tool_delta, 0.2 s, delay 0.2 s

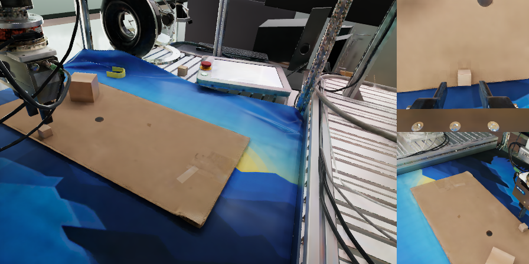R -294 293 410, 0 100 -1, 83 0 -55, 42. Camera 354, 7 58 81, 99 -12 0

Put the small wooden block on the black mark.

R499502530500500501501
